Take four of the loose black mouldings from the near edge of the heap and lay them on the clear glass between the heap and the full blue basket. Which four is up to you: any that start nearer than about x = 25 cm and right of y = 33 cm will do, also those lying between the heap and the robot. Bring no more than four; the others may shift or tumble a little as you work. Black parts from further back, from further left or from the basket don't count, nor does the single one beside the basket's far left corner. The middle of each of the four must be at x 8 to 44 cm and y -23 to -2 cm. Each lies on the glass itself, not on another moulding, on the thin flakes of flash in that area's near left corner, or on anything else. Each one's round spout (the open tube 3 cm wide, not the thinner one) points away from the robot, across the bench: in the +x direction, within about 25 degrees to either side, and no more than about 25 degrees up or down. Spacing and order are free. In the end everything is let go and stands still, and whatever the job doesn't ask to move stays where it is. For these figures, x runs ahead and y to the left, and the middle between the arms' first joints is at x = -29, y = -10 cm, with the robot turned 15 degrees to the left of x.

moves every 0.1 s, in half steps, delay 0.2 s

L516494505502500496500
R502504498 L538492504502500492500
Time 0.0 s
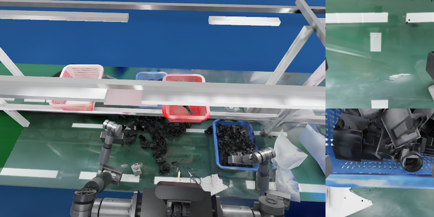C555 R621816359499596527600502495080e651806302 L415826391500600500600500493080e406803335

R502504498 L565484510505500488500
L585478515509502481500
L601472518513502477500
L611468522513500475500e542496504
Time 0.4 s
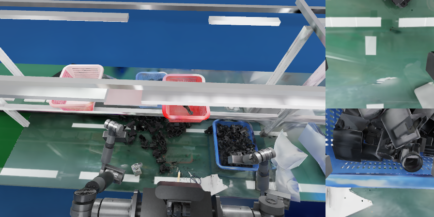C555 R621816359499596527600502495080e651806302 L424823394506600505600494494080e411802336

L615468521513500475500e536496504
L611468520513502477500
L601472516511502477500
L589476513509502479500
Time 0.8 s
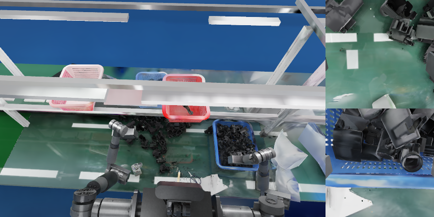C555 R621816359499596527600502495080e651806302 L446816400523596516597478494080e419802337

L565484508505502488500e500500502
L546490503504502492500e482498507
L516496499
L506500496
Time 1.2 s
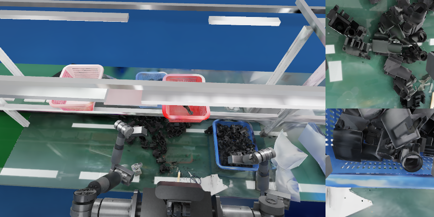C555 R621816359499596527600502495080e651806302 L463811404535591523594466491080e425802337

L504502496
L504502494
L504502494
L504502496
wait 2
L496512500508506502500
L490524503516514501500
L480540501526524505500
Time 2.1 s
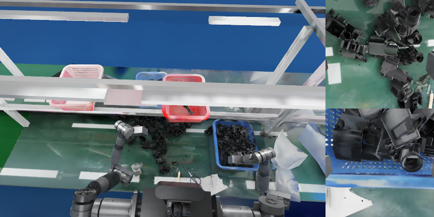C555 R621816359499596527600502495080e651806302 L465811404536590524593465489080e422802336

L472548502534530506500e418546437
L466562500541534510500e405550415
L462570500549538513500
L466568494541532516500
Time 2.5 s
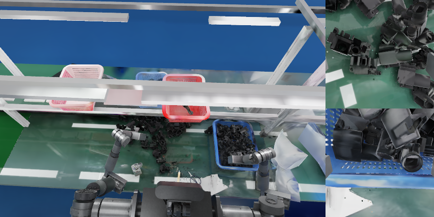C555 R621816359499596527600502495080e651806302 L462818406540583538589474462080e411810325

L467562492535524516500
L476546495525518511500
L480538493515512509500
L490518499508506506500
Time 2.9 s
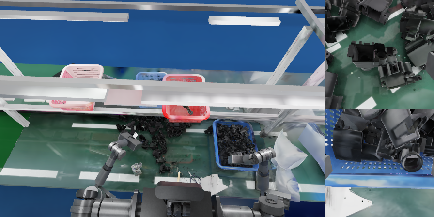C555 R621816359499596527600502495080e651806302 L456829407543573554578499438080e395817307

L496510496
hold
hold
hold
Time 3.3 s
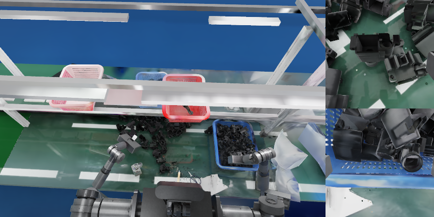C555 R621816359499596527600502495080e651806302 L454832407543571556576505435080e391817302

L509514512500498498494
L517528525498498498494
L526542535498498498500
L530548540498498496500
L524540529
L517524521
